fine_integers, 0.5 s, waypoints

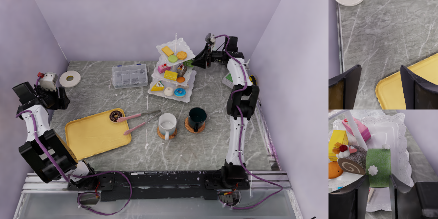R 573 -181 184, 26 95 -18, 96 -27 -6, 31. L 339 459 163, 81 -9 -58, -11 -99 0, 60. Camera -183 4 944, 52 -3 -86, -1 -100 2
57330,-18143,18441,-15766,-11266,-12533,3098,33923,45870,16293,27438,-1449,14090,6036

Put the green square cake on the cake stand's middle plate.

58553,-16358,17041,-15942,-11281,-12841,2014,33947,45849,16222,27434,-1418,14011,6072
